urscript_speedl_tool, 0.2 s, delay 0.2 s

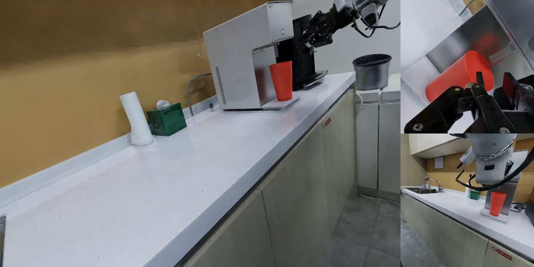R 370 13 794, -68 38 63, 22 -71 67, 27. Camera 241, -8 30 95, 97 25 0

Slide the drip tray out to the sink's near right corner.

speedl(in_tool([-0.027, -0.094, 0.048, 0.10, -0.09, -0.43]), a=5)
rq_move(173)
